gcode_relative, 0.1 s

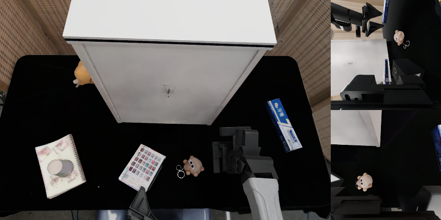R 360 -224 126, 30 5 -95, 17 -99 0, 74. L 240 60 155, 91 -33 -25, -23 10 -97, 15. Camera 239 -1 906, 36 2 -93, 13 -99 3

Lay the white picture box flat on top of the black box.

T1 G91 G1 X-0.9 Y2.5 Z-1.4 A0.3 B-0.2 C-1.4 S73.9
T2 G91 G1 X-0.2 Y0.6 Z-6.4 A0.1 B0.1 C0.0 S0.0
